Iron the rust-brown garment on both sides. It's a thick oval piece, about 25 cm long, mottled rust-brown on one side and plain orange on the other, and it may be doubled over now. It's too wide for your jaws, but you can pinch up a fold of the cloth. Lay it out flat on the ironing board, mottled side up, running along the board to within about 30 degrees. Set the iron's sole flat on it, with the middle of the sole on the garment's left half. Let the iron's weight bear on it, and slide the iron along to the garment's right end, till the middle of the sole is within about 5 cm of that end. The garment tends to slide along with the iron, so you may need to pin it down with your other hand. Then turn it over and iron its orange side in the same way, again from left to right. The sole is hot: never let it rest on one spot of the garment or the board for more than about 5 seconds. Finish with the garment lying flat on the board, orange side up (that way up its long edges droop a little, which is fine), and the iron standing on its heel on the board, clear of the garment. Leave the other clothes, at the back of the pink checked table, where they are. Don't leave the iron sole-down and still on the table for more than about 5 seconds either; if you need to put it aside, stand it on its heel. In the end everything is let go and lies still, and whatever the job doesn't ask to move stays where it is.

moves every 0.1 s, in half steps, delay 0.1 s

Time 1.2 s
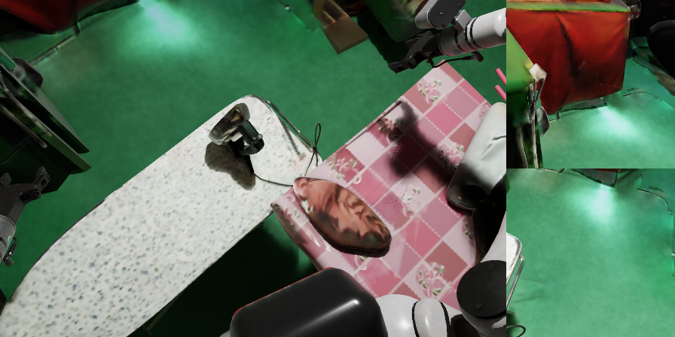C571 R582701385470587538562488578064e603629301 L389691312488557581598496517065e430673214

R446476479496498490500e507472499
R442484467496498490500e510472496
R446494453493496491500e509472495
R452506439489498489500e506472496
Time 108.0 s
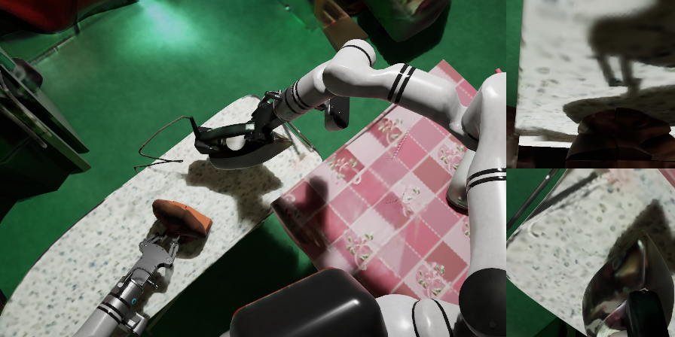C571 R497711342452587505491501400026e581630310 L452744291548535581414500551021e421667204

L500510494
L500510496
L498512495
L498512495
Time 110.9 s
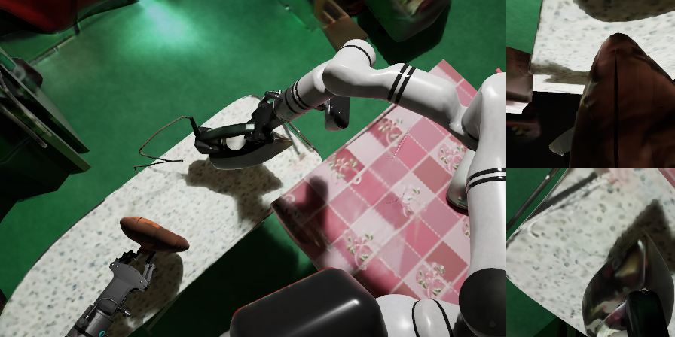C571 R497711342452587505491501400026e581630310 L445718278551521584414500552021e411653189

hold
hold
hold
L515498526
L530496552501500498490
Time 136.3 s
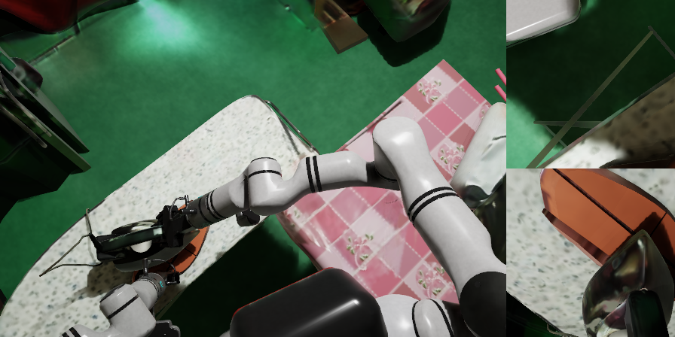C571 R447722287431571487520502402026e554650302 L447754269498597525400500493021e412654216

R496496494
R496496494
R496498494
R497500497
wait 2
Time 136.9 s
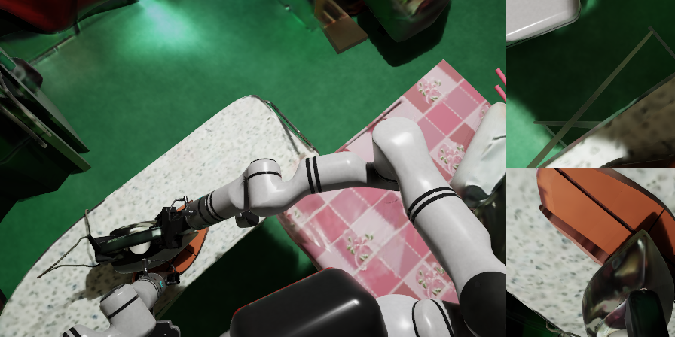C571 R446722286430571487521502402026e554650302 L447754269498597525400500493021e412654216

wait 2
L500504500
L500508500
L500506500
hold
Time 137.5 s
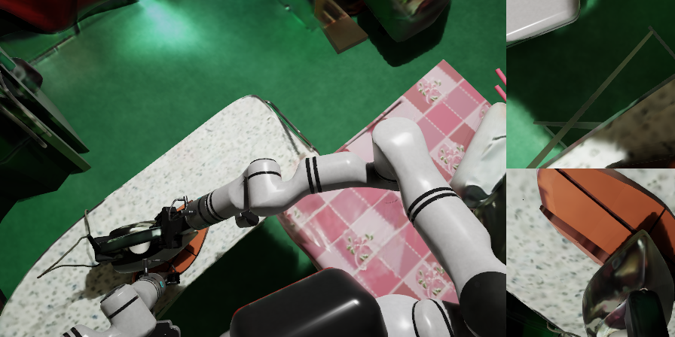C571 R446722286430571487521502402026e554650302 L447755269498597525400500493021e413654216

hold
hold
L500504500
L500508500
L500506500
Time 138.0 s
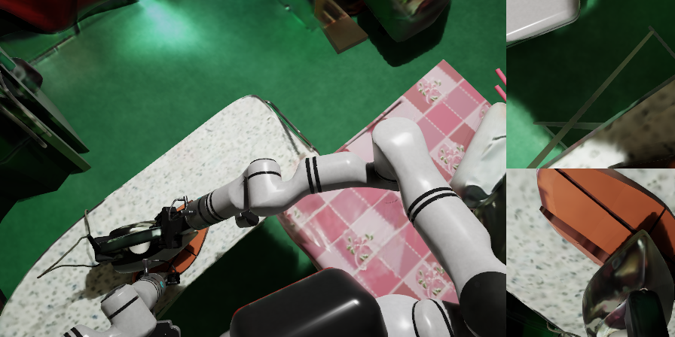C571 R446722286430571487521502402026e554650302 L447756269498597525400500493021e413655216

hold
hold
hold
L500504500
L500508500
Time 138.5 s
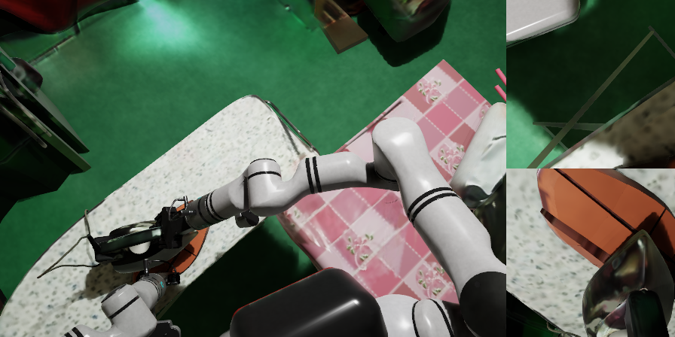C571 R446722286430571487521502402026e554650302 L447757269498597525400500493021e413655216

L500506500
hold
hold
hold
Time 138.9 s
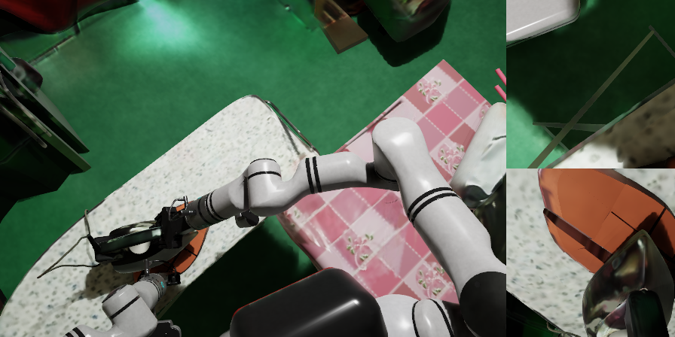C571 R446722286430571487521502402026e554650302 L447757269498597525400500493021e413656216

hold
hold
L500504500
L500506500
L500504500
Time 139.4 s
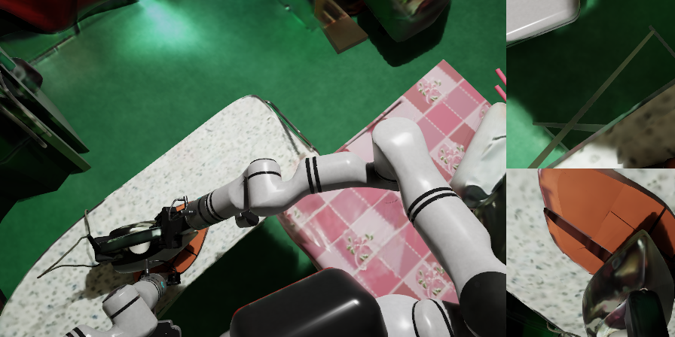C571 R446722286430571487521502402026e554650302 L447758269498597525400500493021e413656216

hold
hold
hold
hold
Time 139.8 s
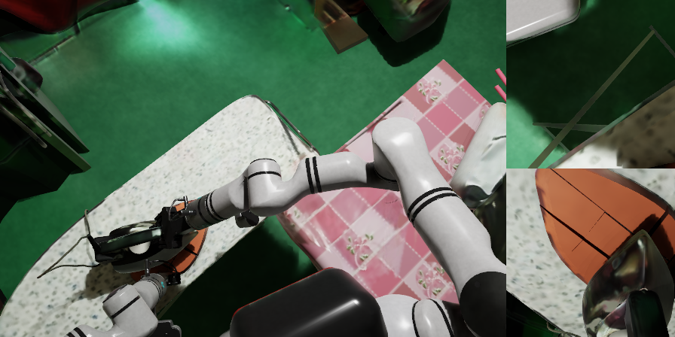C571 R446722286430571487521502402026e554650302 L447758269498597525400500493021e414656216

L500504500
L500506500
L500506500
hold
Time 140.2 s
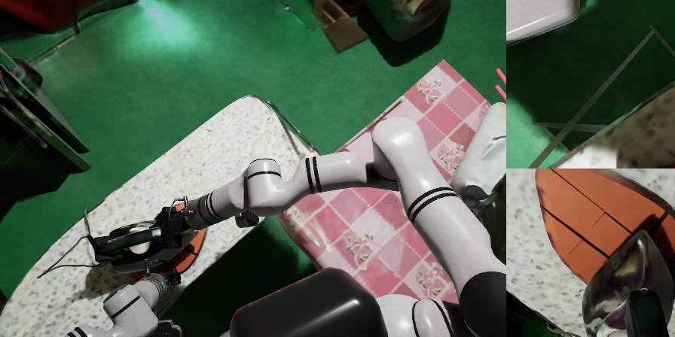C571 R446722286430571487521502402026e554650302 L447759269498597525400500493021e414656216

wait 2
L501504498
L501506498
L500506500
L500504500
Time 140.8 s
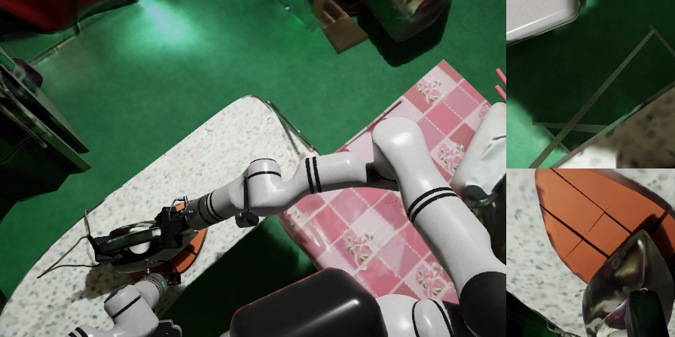C571 R446722286430571487521502402026e554650302 L447759269498597525400500493021e414657216

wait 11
L501506498
L501508498
L501508498
L501506498
L501506498
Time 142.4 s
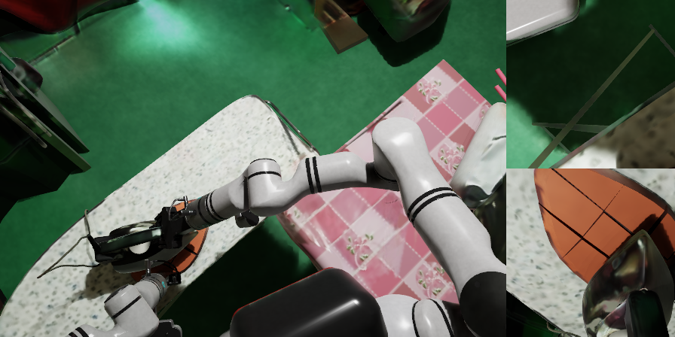C571 R446722286430571487521502402026e554650302 L447760269498597525400500493020e414657216

L501506498
L501506498
L501506498
L500506500
L500506500
L500506500
L500504500
L500504500
L500504500
L500504500
L500506500
L500510500
L500508500
L500508500
L500508500
L500508500
L500508500
L500508500
L500508500
L498508499
L496504498
L498504499
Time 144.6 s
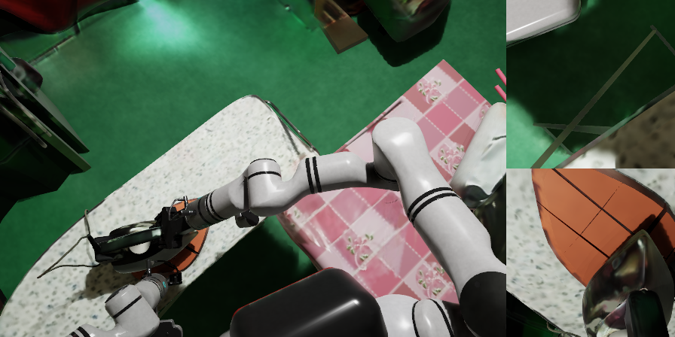C571 R446722286430571487521502402026e554650302 L447760269498597525400500493020e414657216

L498504499
L496504498
L496504498
L498504499
L498504499
L496504498
L496504498
L498504499
R503512499501500503490 L498504499
R505522498502498505490 L496504498
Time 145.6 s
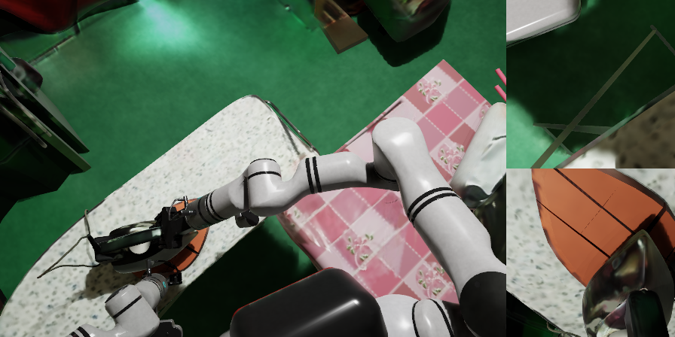C571 R446722286430570487521503402026e555650302 L447760269498597525400500493020e414657216

R507532499502500505490 L496504498
R507532499501502507490 L498504499
R503528497501500507490 L498504499
R505528498498500506490 L496504498
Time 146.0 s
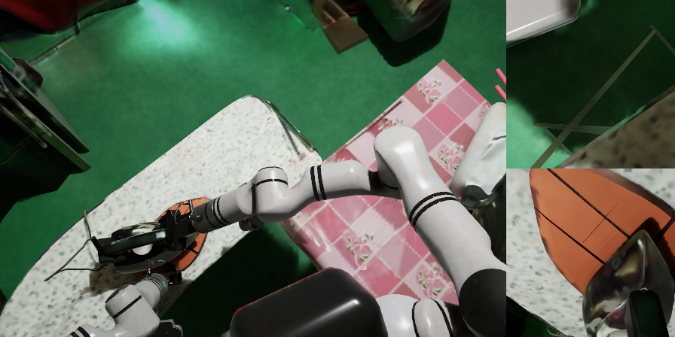C571 R447727286427567488521506402026e557655300 L447760269498597525400500493020e414657216

R504528500496500505490 L496504498
R507530499497502503490 L498504499
R511522500 L498504499
R517518501 L496504498
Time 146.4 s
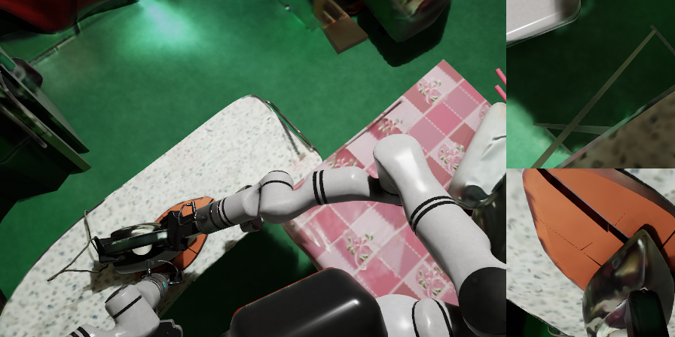C571 R446731286423563488521506402026e558658298 L447760269498597525400500493020e414657216

R527516509 L496504498
R535516515 L498504499
R538518518500502496490 L498504499
R539518521 L496504498
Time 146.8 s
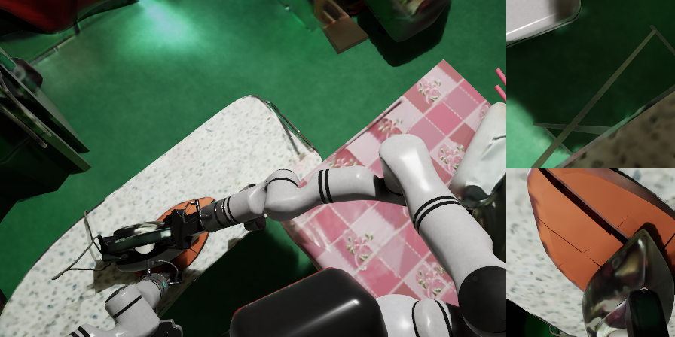C571 R449731288423562487521506402026e561658298 L447760269498597525400500493020e414657216

R541518521500502494490 L496504498
R542520524500502494490 L498504499
R532520516500500494490 L498504499
R533520514499502493490 L496504498
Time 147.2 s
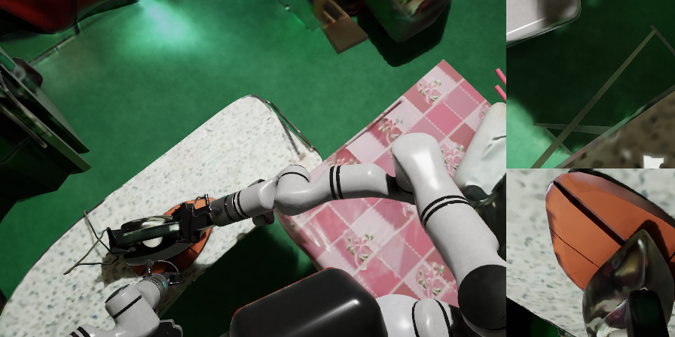C571 R453730291422561488519506402026e566658299 L447760269498597525400500493020e414657216

R539520516500502494490 L496504498
R543522520500500494490 L498504499
R535522515500500494490 L498504499
R535522515499502493490 L496504498
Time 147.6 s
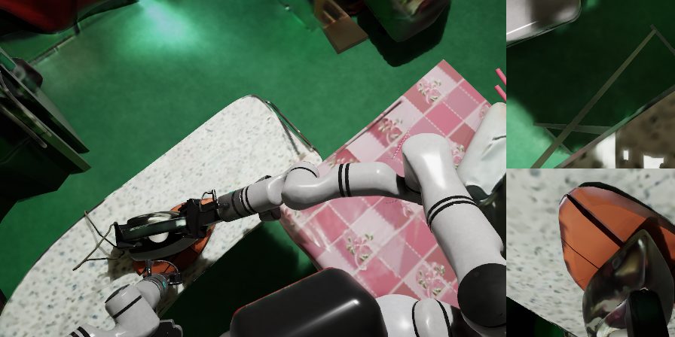C571 R456730294422561489518506402026e569659299 L447760269498597525400500493020e414657216

R539522516501500492490 L496504498
R543522520501500492490 L496504498
R535522515501500492490 L497504497
R535524515499500493490 L497504497
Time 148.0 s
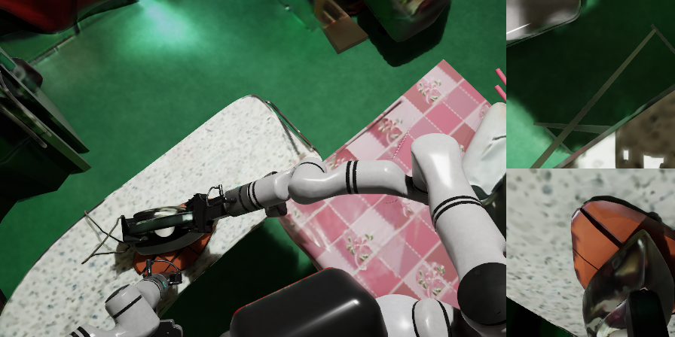C571 R460731297422561490516505401026e573659298 L447760269499597525400500493020e414657216

R539522516500498494490 L497504497
R543524520499502493490 L497504497
R536522513500500494490 L497504497
R533522514500500494490 L497504497
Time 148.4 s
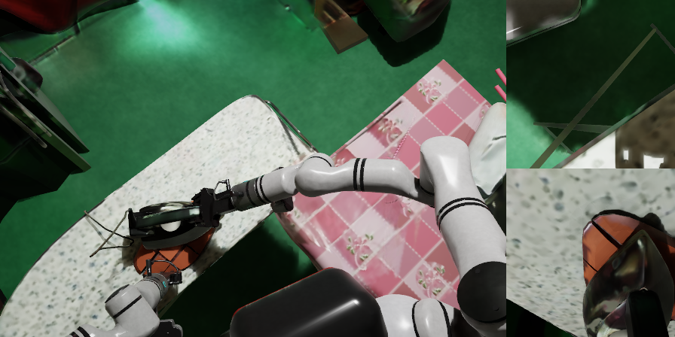C571 R463731300421561491516505401026e576660298 L447760269499597525400500493020e414657216

R536522517500500494490 L497504497
R538522523499500493490 L497504497
R532522516499500493490 L497504497
R532522516500502494490 L497504497
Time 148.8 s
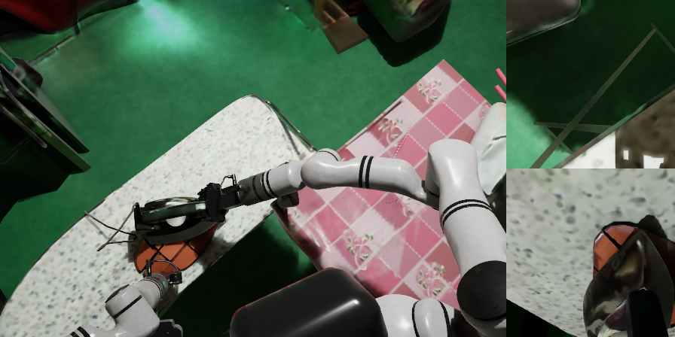C571 R466731303422561491515505401026e578660297 L447760269499597525400500493020e414657216

R535520521500500494490 L497504497
R537520524500500494490 L497504497
R531518515500500494490 L497504497
R530518512 L497504497
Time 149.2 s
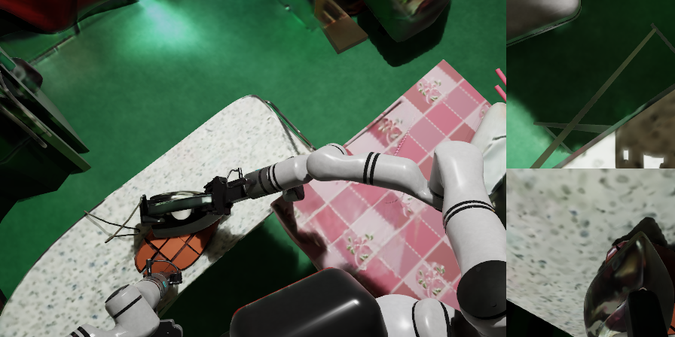C571 R470732307422562492514505401026e580661296 L447760269499597525400500493020e414657216

R532518516500500494490 L497504497
R537520520 L497504497
R530518512e510508491 L497504497
R530518512 L497504497
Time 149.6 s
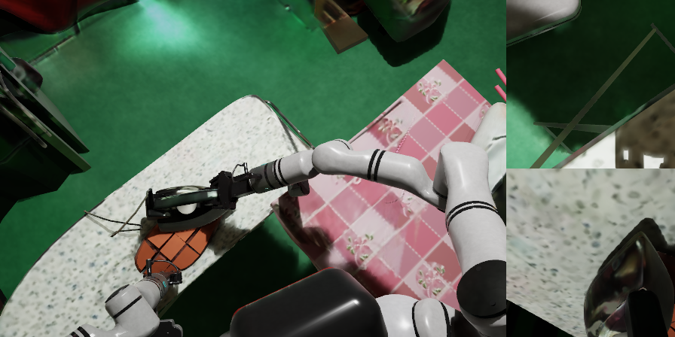C571 R473732311422562493513506401026e581661295 L447760269499597525400500493020e414657216

R531518513500500496490 L497504497
R534518517 L497504497
R527518509 L497504497
R519506501499500493490 L498492495
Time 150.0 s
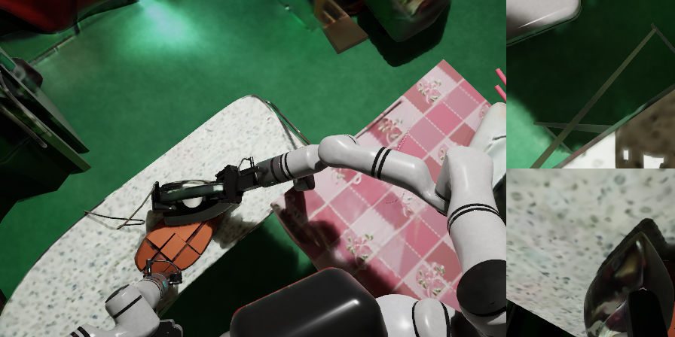C571 R476733314422562494512506401026e583662295 L447760269499597525400500493020e414657216

R512494496499498491490 L497482492
R510488496502496490490 L497472492
R506484496501498492490 L496470494
R503480497501498492490 L496470494
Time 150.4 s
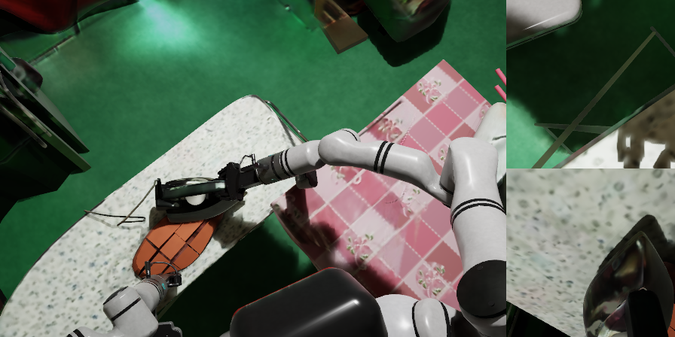C571 R477731315425565495511505401026e583658297 L448757268499597525400500493021e413656215

R503482497502496494490 L494474498
R504482500500498496490 L492476494
R506484500496504494490 L491474490
R506480502498504495490 L488472486
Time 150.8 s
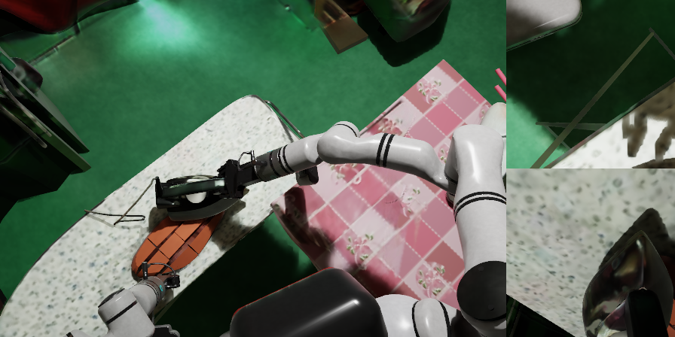C571 R477727315427568495510504401026e584653301 L448752267499597525400500493021e411653214

R505478504500502496490 L489474485
R506478507498502495490 L487474484
R507480505498504495490 L489474485
R506488502 L489480489
